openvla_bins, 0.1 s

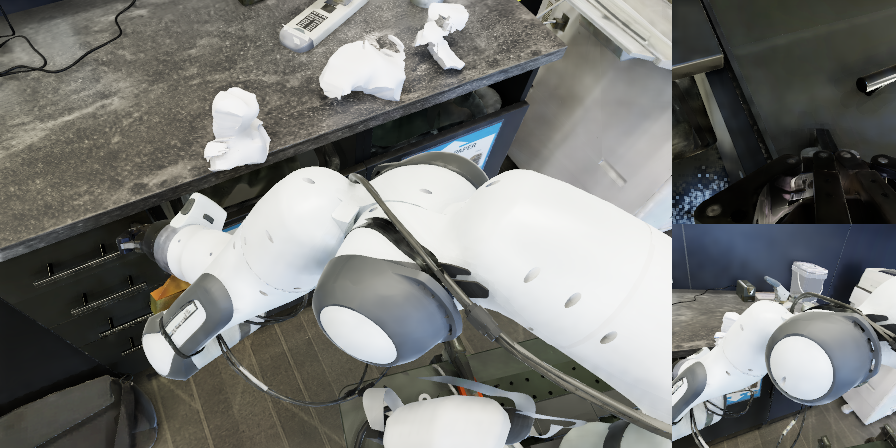R -368 10 884, -70 -16 70, -71 27 -65, 0. Camera 685, 0 -52 -85

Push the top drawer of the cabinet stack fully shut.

128 128 128 128 128 128 1
